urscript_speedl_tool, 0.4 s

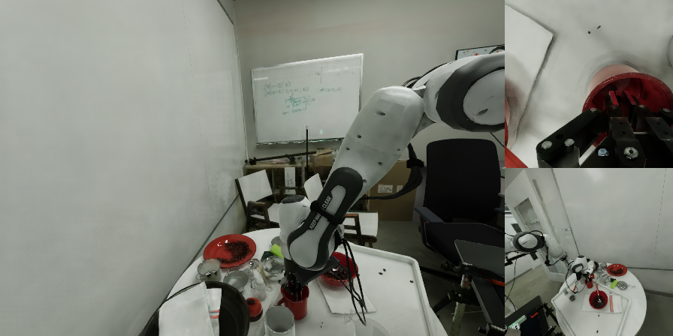R 102 571 538, 1 100 -1, -88 0 -48, 7. Camera 632, -2 24 97, 100 8 0

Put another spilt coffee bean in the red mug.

speedl(in_tool([0.000, -0.001, 0.000, 0.00, 0.00, 0.00]), a=5)
rq_move(254)
